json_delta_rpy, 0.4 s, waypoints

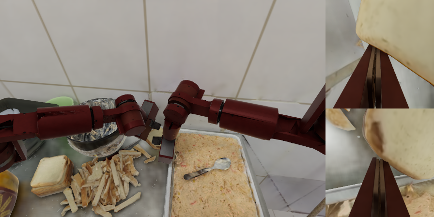R 631 -15 48, 31 6 -95, 94 -17 30, 0. L 741 43 49, 46 -21 -86, -79 36 -50, 0. Base. Camera 272 -2 570, 75 0 -66, 0 -100 0

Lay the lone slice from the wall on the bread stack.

{"right": {"position": {"x": -30.6, "y": -6.4, "z": 23.3}, "rotation": {"roll": -1.1, "pitch": 0.9, "yaw": 14.5}}, "left": {"position": {"x": -48.5, "y": 18.1, "z": 22.9}, "rotation": {"roll": -0.6, "pitch": 0.3, "yaw": 14.6}, "grip": 0.01}}
